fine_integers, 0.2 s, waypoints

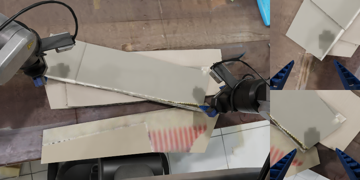R 240 -243 68, 11 8 -99, 61 -79 0, 97. L 351 298 77, 9 -14 -99, -93 -36 -3, 97. Camera 159 202 845, 14 -23 -96, -4 -97 23
24011,-24343,6791,-29280,-9927,-2024,9669,35070,29800,7694,25328,-17326,2310,9696

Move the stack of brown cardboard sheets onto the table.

23903,-23962,6508,-29278,-9998,-1951,9568,35117,29404,7187,25309,-17435,2086,9566
